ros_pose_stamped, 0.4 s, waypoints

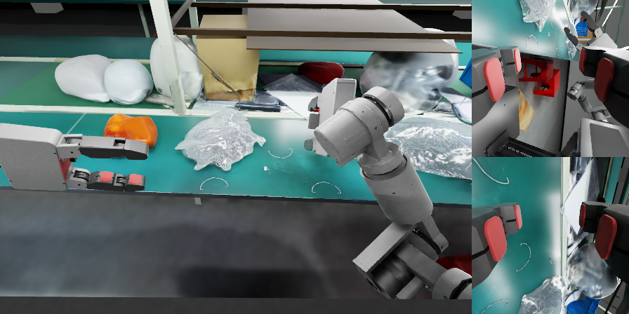R 754 -261 113, 74 -10 -66, 66 -8 75, 106. L 537 261 139, 18 -93 -32, 0 -32 95, 106. Base. Head 0 46. Camera 137 1 601, 69 0 -72, 1 -100 0
right_pose: {position: {x: 0.7537, y: -0.2610, z: 0.1134}, orientation: {x: 0.684, y: 0.602, z: 0.268, w: 0.312}}
right_gripper: {position: 0.1060}
left_pose: {position: {x: 0.5366, y: 0.2612, z: 0.1386}, orientation: {x: 0.810, y: 0.051, z: 0.075, w: 0.579}}
left_gripper: {position: 0.1060}
base: {forward: 0.0000, left: 0.0000, turn_left: 0.000}
head: {pan: 0.000, tilt: 0.799}

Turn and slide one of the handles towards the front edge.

right_pose: {position: {x: 0.7424, y: -0.1522, z: 0.1017}, orientation: {x: 0.532, y: 0.740, z: 0.343, w: 0.227}}
right_gripper: {position: 0.1059}
left_pose: {position: {x: 0.5366, y: 0.2614, z: 0.1385}, orientation: {x: 0.810, y: 0.051, z: 0.075, w: 0.579}}
